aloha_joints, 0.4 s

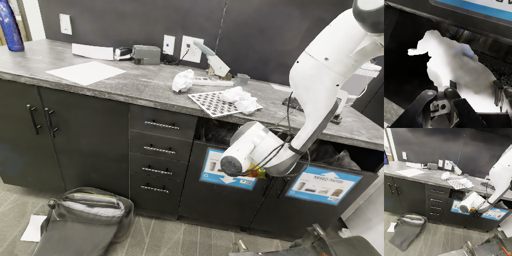R joints -14 50 17 -121 -137 103 139, 636 -113 -108, 71 -65 -26, 55 74 -38, 45. Camera 28 361 347, 81 -25 -53, -19 -97 17
[-0.249, 0.866, 0.302, -2.117, -2.399, 1.806, 2.426, 0.51]

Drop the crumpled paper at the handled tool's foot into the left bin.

[-0.231, 1.002, 0.286, -1.900, -2.480, 1.795, 2.473, 0.07]
